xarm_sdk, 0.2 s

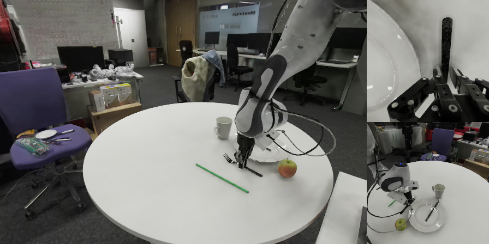R 470 -105 16, 0 0 -100, 1 100 0, 22. Camera 174 563 555, 63 -65 -43, -72 -69 -2
arm.set_servo_cartesian([470.1, -104.7, 16.1, -179.8, -0.2, 179.5])
arm.set_gripper_position(210)

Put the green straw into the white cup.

arm.set_servo_cartesian([473.3, -97.6, 45.2, -180.0, -1.8, 179.5])
arm.set_gripper_position(260)
